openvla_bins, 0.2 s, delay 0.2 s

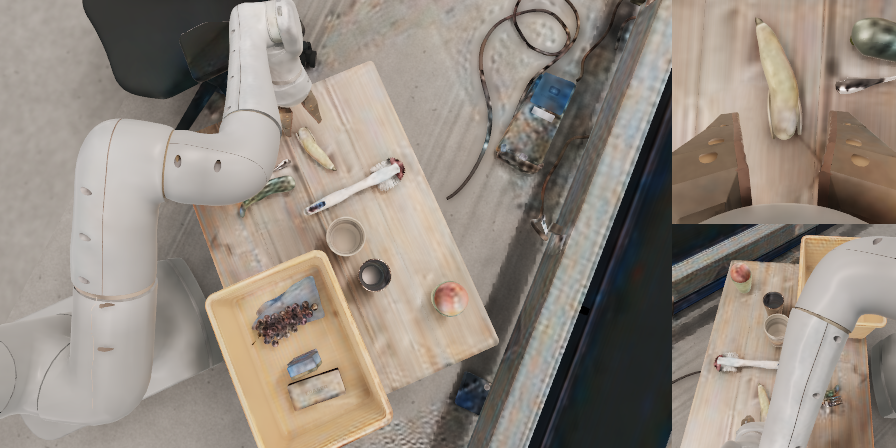R -81 -238 1043, 18 48 86, -90 44 -6, 67. Camera 1085, 1 -12 -99

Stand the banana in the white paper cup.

129 134 148 128 128 128 125
